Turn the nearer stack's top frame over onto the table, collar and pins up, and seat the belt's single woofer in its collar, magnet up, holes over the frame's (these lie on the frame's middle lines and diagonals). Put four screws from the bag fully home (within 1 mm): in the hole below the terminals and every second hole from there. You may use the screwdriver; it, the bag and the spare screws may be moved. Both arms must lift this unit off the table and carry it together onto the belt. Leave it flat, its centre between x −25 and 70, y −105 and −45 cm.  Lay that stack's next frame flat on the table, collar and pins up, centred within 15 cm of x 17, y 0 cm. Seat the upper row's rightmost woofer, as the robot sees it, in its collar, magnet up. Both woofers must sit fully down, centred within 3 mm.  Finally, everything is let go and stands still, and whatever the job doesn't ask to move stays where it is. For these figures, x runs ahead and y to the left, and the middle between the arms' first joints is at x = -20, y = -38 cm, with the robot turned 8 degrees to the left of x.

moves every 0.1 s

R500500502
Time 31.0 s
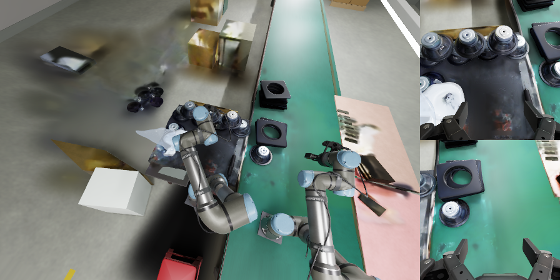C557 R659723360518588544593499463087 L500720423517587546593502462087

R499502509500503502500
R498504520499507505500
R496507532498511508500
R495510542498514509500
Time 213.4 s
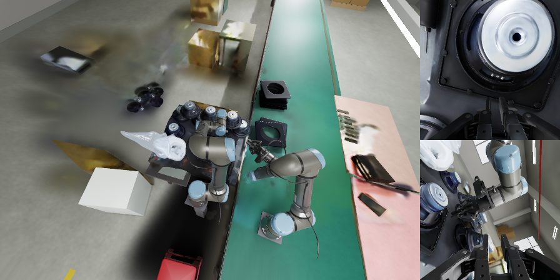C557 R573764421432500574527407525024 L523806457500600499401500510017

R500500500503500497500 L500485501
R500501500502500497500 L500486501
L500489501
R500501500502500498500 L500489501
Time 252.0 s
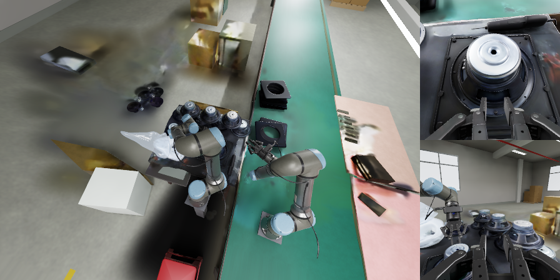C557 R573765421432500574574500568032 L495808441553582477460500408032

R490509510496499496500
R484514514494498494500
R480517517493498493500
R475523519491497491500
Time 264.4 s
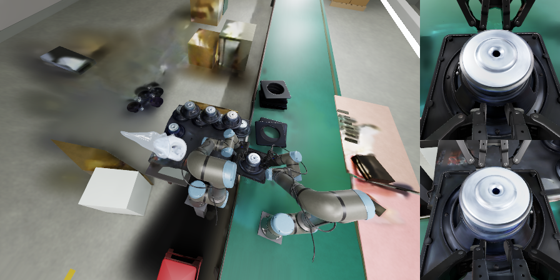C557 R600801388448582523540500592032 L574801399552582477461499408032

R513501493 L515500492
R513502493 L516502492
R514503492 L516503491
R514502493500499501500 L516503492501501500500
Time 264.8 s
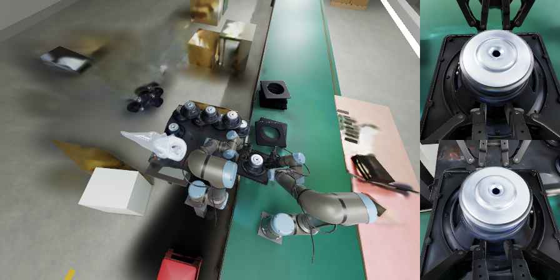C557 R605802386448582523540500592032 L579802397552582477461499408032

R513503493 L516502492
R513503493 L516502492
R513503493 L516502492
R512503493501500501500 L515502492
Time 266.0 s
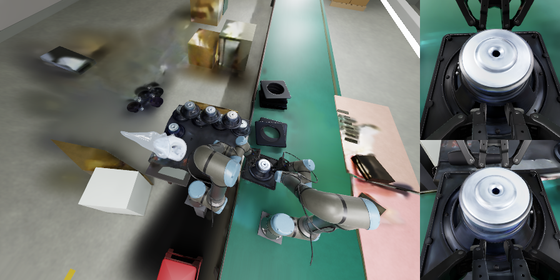C557 R620807377446581524539499592032 L594807388551584479461500408032

R507503496 L510502495
R507504496 L510503495
R508506496 L510505496
R511509494 L514508493501500500500
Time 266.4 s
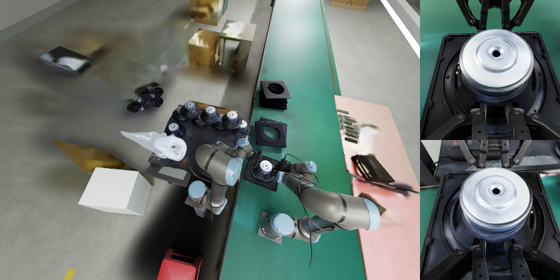C557 R623809375446581524539499592032 L598809386551584479461500408032

R511509495501500502500 L514507494
R511510494 L514507494
R511509495 L514507494501501500500
R511509494 L514508494
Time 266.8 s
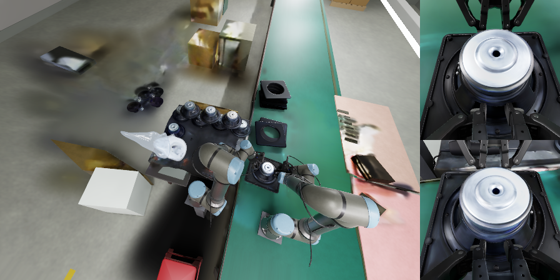C557 R628813373445580525539499592032 L602813384550584480461501408032

R509507496 L511505495
R506509497 L508508496
R503512498 L506510497
R503515498 L506515498
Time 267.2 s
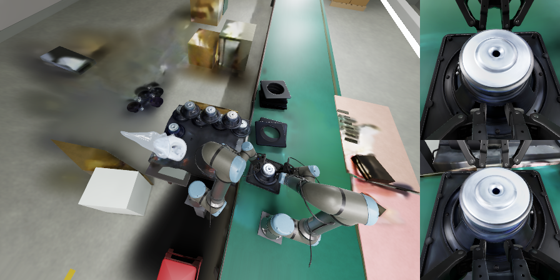C557 R630817372445580525539499592032 L604816383550584480461501408032

R503516498 L506515497
R504516498 L506515497
R502511498 L505510497
R501508499 L503507498
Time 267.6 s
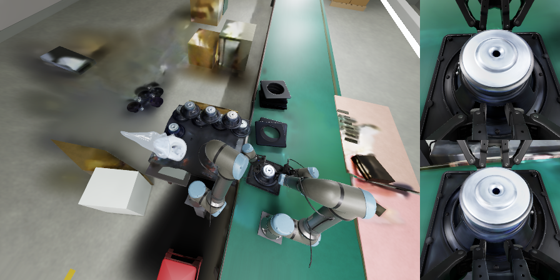C557 R631822371445580525539499592032 L606821382550584480461501408032

R499506500 L502505499
R499507500 L502506499
R499506500 L501506499
R500504500 L500504500
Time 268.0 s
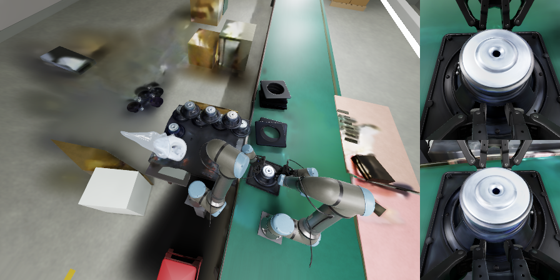C557 R631824371445580525539499592032 L606824382550584480461501408032

R501503500
R502501500 L499500501
R503502499 L498500502
R506497498 L495495503
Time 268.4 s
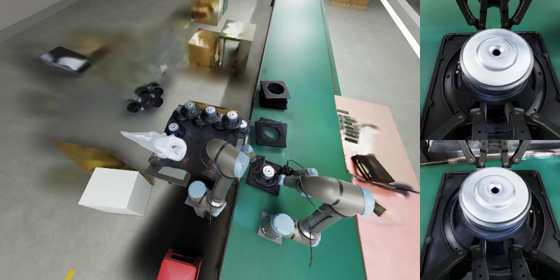C557 R632824371445580525539498592032 L605824382550584480460501408032

R508492496 L493490503
R508489496 L494488503
R508489496 L494487503
R508489496 L493487503
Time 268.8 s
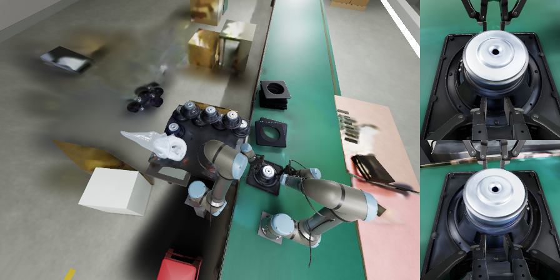C557 R635821370445580525539499592032 L603820383550584480460501408032

R508489497 L493487504
R508489497500500500540 L493488503500500500540
R509488497500500500540 L493486504500500500540
R507491498500500500540 L495489503500500500540
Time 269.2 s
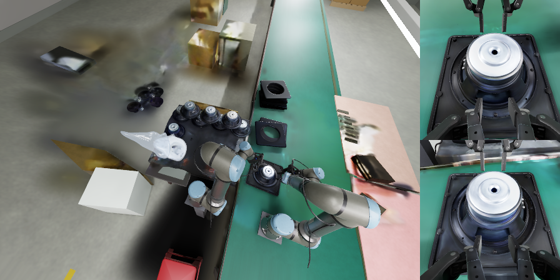C557 R638817368445580525539499592054 L600816384550584479460501408051

R503496499500501500540 L498495502500500500540
R500500500500501500527 L501499501500500500531
R500501499500500500514 L501499501501500500519
L501499501501500500507
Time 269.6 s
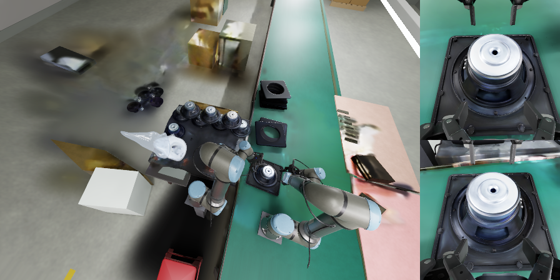C557 R638816368445580525539499592087 L600815385550584480460501408087

hold
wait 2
R501500501
R501500502501499500500
R502500504502496499500
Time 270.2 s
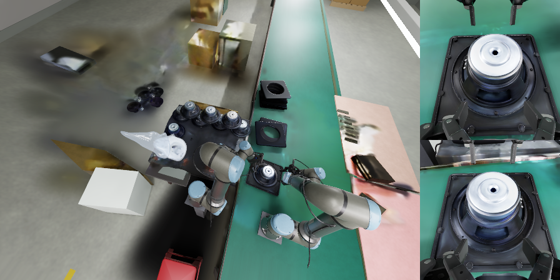C557 R638816369445580525538498592087 L600815385550584480460501408087

R502500506504493497500
R502500508505491496500
R502500510505489495500
R503500513506487495500
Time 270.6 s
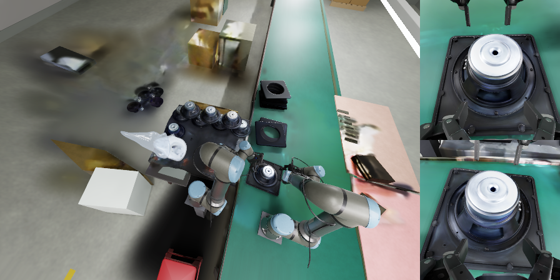C557 R639816372446581523527491596087 L600815385550584480460501408087

R504500515507485494500
R504501516508483494500
R504500517509481493500
R504500519509479492500
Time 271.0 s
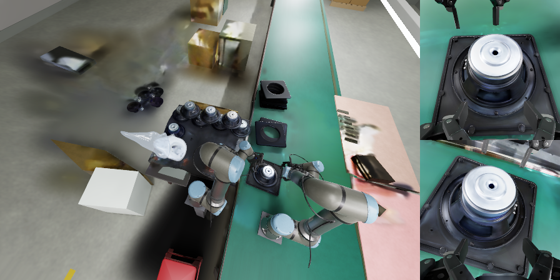C557 R641816377448583521509481598087 L600815385550584480460501408087

R504500520510477491500
R504500522510476491500
R504499523511474491500
R504499525511473491500
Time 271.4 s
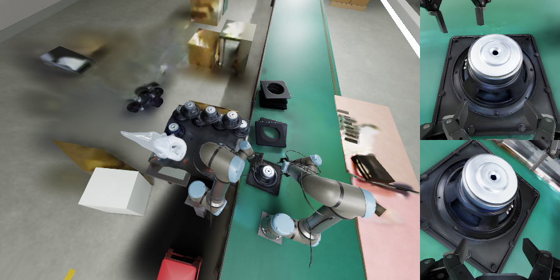C557 R643816386452586516473468591087 L600815385550584480460502408087

R504499525511472491500
R503499526511471491500
R503498527511470491500
R502498528511468491500
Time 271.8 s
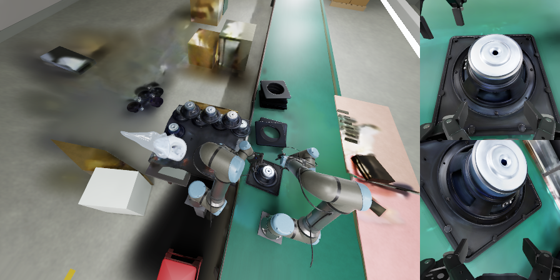C557 R644815395457590512439462570087 L600815385550584480460502408087

R502498528511468491500
R501498529510467491500
R501497529510467491500
R500496529510466491500
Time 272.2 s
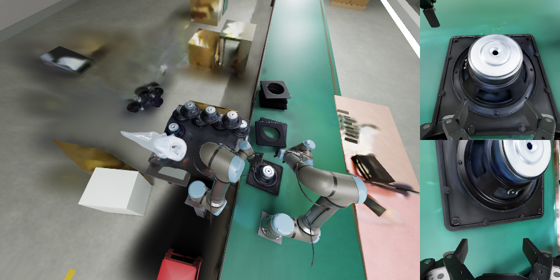C557 R645814406464593508413463534087 L600815385550584480460502408087

R500496529510466491500
R499496529509466491500
R499496529508466491500
R498496528508466492500
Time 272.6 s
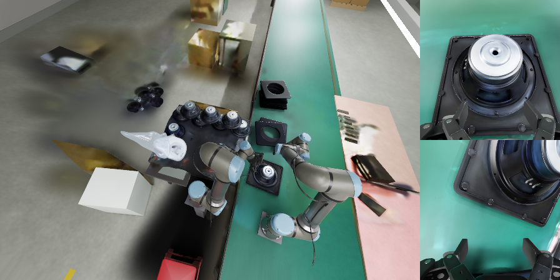C557 R645813416472596505404472490087 L600815385550584480460502408087

R497495528507467492500
R496495527507467493500
R496495527506468493500
R496495526505468493500
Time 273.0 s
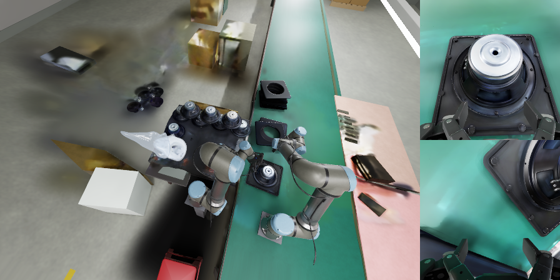C557 R645811426479598503415483451087 L600815385550584480460502408087

R495495525505470493500
R495495524504471493500
R495495523504472494500
R495495522503473494500
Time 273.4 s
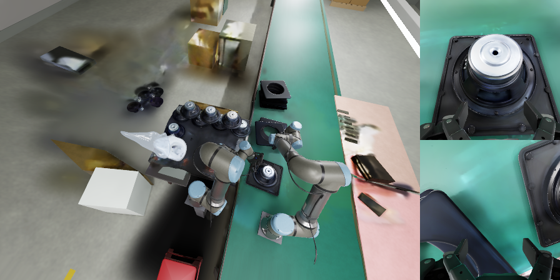C557 R643809435487599502437493423087 L600815385550584480460502408087

R494495520503474495500
R494495518502477495500
R494495517502478496500
R495496515502481496500
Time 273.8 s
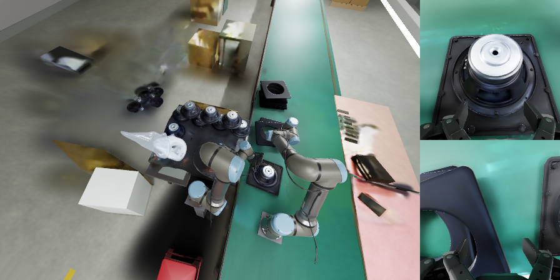C557 R642807442492600502461499408087 L600815385550584480460502408087

R495497513502482497500
R495497511501485497500
R496497510500487497500
R497498508500490498500
